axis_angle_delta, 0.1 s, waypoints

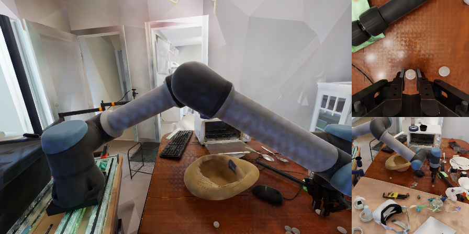R 803 -228 23, 0 0 -100, -17 -98 0, 18. Camera 230 -480 492, 23 93 -27, 97 -26 -5

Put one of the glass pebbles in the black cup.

position: -0.1 0.0 1.0; rotation: -0.02 -0.18 0.98 0.2; gripper: 0.0
